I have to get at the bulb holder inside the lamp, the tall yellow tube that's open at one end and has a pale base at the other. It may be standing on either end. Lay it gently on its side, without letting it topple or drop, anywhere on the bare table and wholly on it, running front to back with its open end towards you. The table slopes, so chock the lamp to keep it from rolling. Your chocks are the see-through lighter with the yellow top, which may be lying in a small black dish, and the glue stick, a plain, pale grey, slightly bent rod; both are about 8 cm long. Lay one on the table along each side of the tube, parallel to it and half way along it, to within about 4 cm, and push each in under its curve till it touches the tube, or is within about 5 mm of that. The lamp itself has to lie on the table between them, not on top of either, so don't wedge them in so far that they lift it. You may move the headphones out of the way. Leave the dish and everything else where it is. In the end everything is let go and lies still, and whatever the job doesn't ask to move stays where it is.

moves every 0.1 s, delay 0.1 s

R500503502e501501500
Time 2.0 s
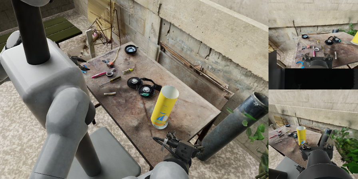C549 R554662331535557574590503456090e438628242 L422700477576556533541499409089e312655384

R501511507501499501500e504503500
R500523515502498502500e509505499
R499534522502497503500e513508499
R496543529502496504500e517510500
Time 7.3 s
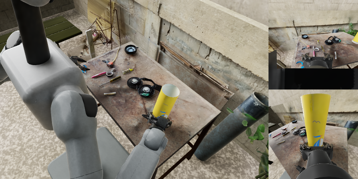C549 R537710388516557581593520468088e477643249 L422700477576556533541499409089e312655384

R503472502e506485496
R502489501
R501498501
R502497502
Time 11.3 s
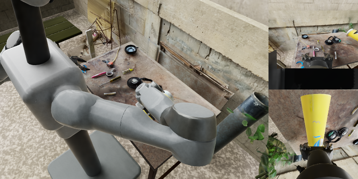C549 R538705404534585541445482582088e532589292 L422700477576556533541499409089e312655384

R502500501
hold
hold
hold
hold
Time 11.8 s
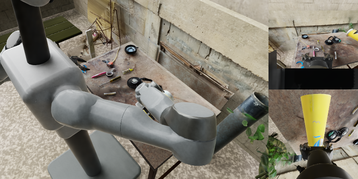C549 R538705404534584541445482582088e532589293 L422700477576556533541499409089e312655384

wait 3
R500502500
R500504500
R500506499
R500505499
R500505499
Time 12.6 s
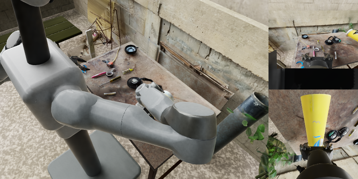C549 R538706404534584542445482582088e532590293 L422700477576556533541499409089e312655384

R500506499
R500507499
R499506499
R499506499
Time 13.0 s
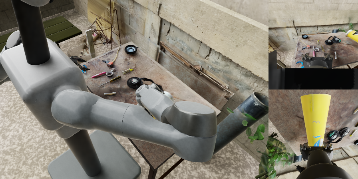C549 R538708404534584542445482582088e533590295 L422700477576556533541499409089e312655384

R499506499
R500506499
R500505499
R500505499
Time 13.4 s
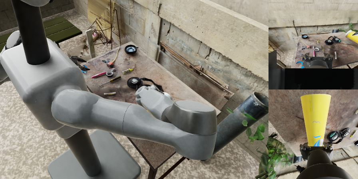C549 R538710404534584542445482582088e533591296 L422700477576556533541499409089e312655384

R500506500
R499506499
R499505499
R500505500
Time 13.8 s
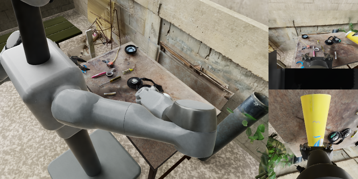C549 R538712404534584542445482582088e534591297 L422700477576556533541499409089e312655384

R500506500
R500506500
R499505499
R500505499
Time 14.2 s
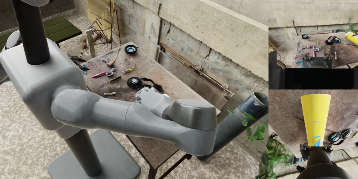C549 R538714404534584541445482582088e535592299 L422700477576556533541499409089e312655384

R500506499
R500506499
R499505499
R499505500
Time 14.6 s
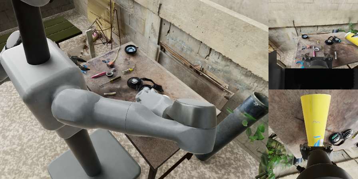C549 R538716404534584541445482582088e535592300 L422700477576556533541499409089e312655384

R500505500
R500505500
R500505500
R500505500
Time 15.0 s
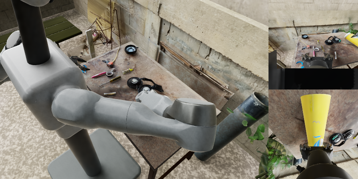C549 R538718404534584541445482582088e536593301 L422700477576556533541499409089e312655384

R500505499
R500505499
R499506499
R499508497
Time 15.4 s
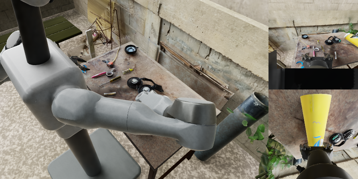C549 R539719405535584542445481582088e536594302 L422700477576556533541499409089e312655384

R500500500500500500490
R500500500
hold
R499502498
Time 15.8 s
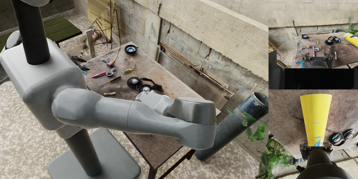C549 R539719406535583543445481581088e536594302 L422700477576556533541499409089e312655384

R499501498
R499501498
R500501498500500500514
R500502498
hold
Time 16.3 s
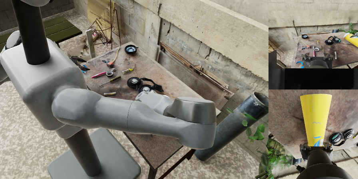C549 R539719406535583543445481581088e536594302 L422700477576556533541499409089e312655384

hold
hold
R501492498
R502483496
R503474497
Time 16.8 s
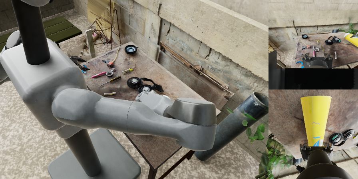C549 R539717405534584543445481581089e536593300 L422700477576556533541499409089e312655384

R504472497
R504463498
R504456498
R504468502
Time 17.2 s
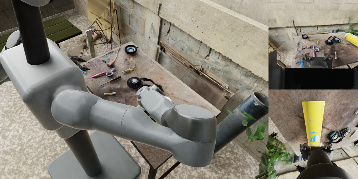C549 R539706403534584542445482581089e532591292 L422700477576556533541499409089e312655384

R504485504
R501498500
hold
hold
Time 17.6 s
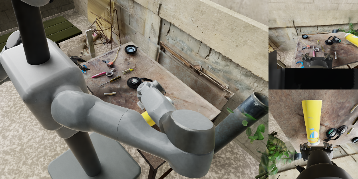C549 R540701403535583543445481581089e529589288 L422700477576556533541499409089e312655384

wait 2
R489498506497501504500
R478497512495502508500
R472492521494502508490
R470493521493502509490
R471493522494501509492
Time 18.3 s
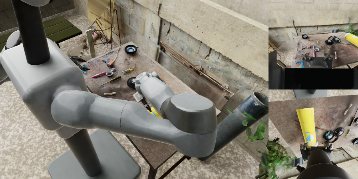C549 R531700407526590535452481586085e532584297 L422700477576556533541499409089e312655384

R472494521494502509490
R470495521494503509492
R470495522494502509494
R470498522494502509491
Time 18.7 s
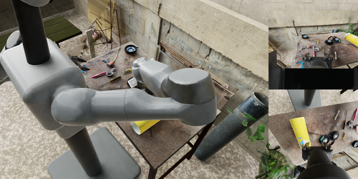C549 R519698413514596525459483589074e534579312 L422700477576556533541499409089e312655384

R469500522494502510492
R469502520494502510494
R470505520494502510491
R469508521493503510493
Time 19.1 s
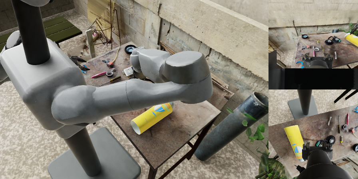C549 R506699420501599516465485592065e535578327 L422700477576556533541499409089e312655384

R469509520493503510495
R469511520494502510493
R469514519494502510494
R469516519493503510500
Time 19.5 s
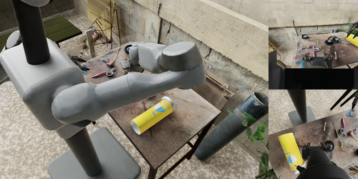C549 R494702427487599507471490595057e535581341 L422700477576556533541499409089e312655384

R480511513496502506500
R480513513497501506495
R475516514495502508495
R470520517494503510500
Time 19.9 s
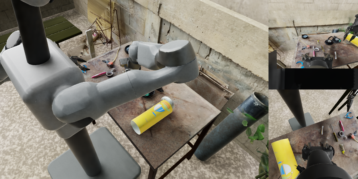C549 R485707432476597501475493597052e535587351 L422700477576556533541499409089e312655384

R479514512496502506500
R480515512496502506494
R475517515495502508494
R472521516495502509500
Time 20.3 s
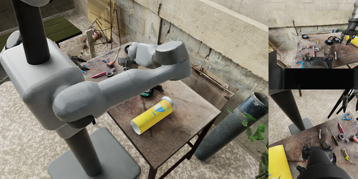C549 R476714436467594495479498598048e533594360 L422700477576556533541499409089e312655384

R479515511496502506500
R483512509497502505495
R484511510497502505495e497524511
R484511508497501505500e497525510
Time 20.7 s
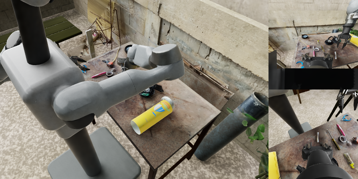C549 R469719440458590491482502598043e531602368 L422700477576556533541499409089e312655384

R486509508498501505500
R489507507498501504500
R491505506498501503500
R492504504
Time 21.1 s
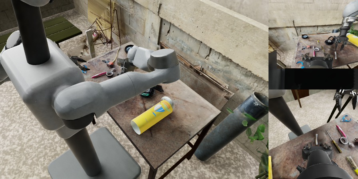C549 R464723442453588488483504599041e530609371 L422700477576556533541499409089e312655384

R493503504500501502500e500514500
R494503504e500516499
R494503503499501502500
R495503503
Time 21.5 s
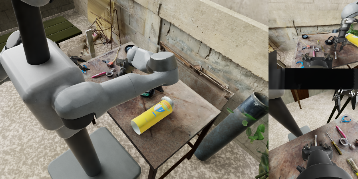C549 R462724443452587488484505599041e529613372 L422700477576556533541499409089e312655384

R495503504499501502500
R496501503
R498501502
R498500501e500505499
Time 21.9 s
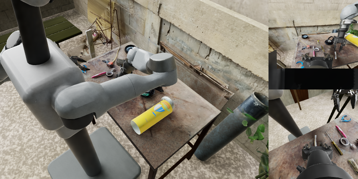C549 R461725444450586487485506599041e529615372 L422700477576556533541499409089e312655384

R498499501
hold
hold
hold
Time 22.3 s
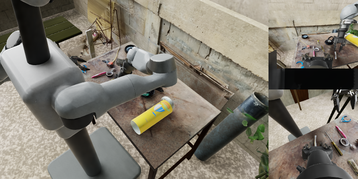C549 R461725444450585487484506599041e529616372 L422700477576556533541499409089e312655384

R498502500
R497504500
R497505500500501500500
R497504499
R497504499
R496505498500501499500e501511496
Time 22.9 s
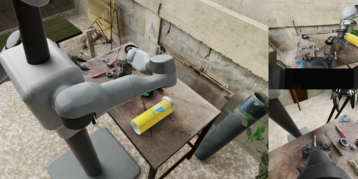C549 R460726444449585488486506599041e529617372 L422700477576556533541499409089e312655384

R496506498e502513495
R494503498
R496503499
R497504499500501500500
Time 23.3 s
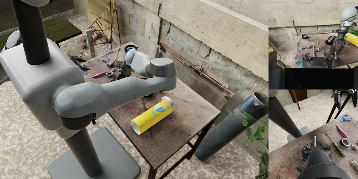C549 R458728444450586488487506599041e529620371 L422700477576556533541499409089e312655384

R496504499500501500495
R496504499
R497504499e500510497
R496504499e500512497
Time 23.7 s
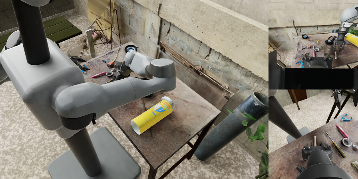C549 R457729444450586489488506599037e529621371 L422700477576556533541499409089e312655384

R494504499
R496503499
R497503499
R497503500
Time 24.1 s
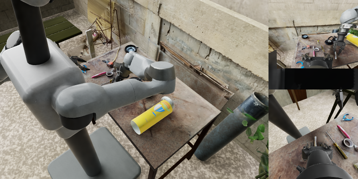C549 R456731443450586489488506599037e528624371 L422700477576556533541499409089e312655384

R498504500
R499504500e500509497
R500504500e500510497
R498503500
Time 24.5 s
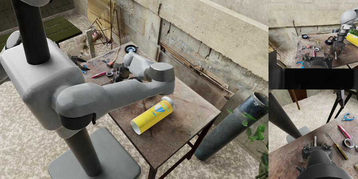C549 R456732443450586489487506599037e528626371 L422700477576556533541499409089e312655384

R500503500
R501503500
R501503500
R500504500
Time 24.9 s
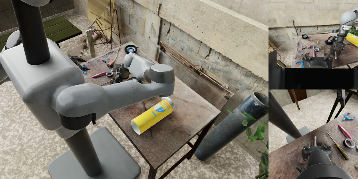C549 R455733443450586489488506599037e528628370 L422700477576556533541499409089e312655384

R500504500
R500505500e499510497
R500500500
R500500500
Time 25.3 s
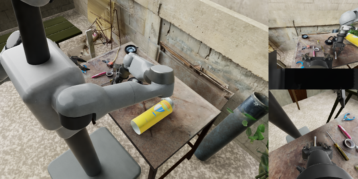C549 R455733444450586489487505599037e528629370 L422700477576556533541499409089e312655384

hold
hold
hold
R501501499500499500464
R501501499500499500464
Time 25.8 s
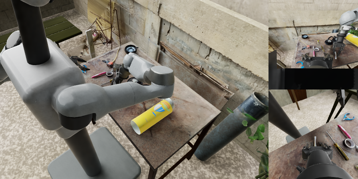C549 R455733444450586489487506599031e528630370 L422700477576556533541499409089e312655384

R500501500500500500474
R499500500500500500490
R499500500500500500490
R500500500500500500490
R500490500
R500480500
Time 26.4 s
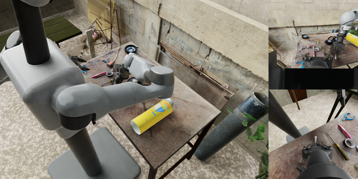C549 R456733443450586488487506599011e528629370 L422700477576556533541499409089e312655384

R500472502
R501471503
R501482502
R501493501
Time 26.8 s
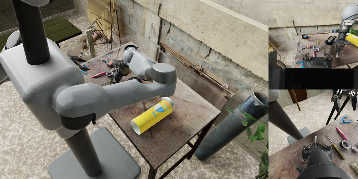C549 R455725443450586488487506599011e529626369 L422700477576556533541499409089e312655384

R501498500
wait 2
R509495495501505500490
R518490489502510500490
R527487484503513501490
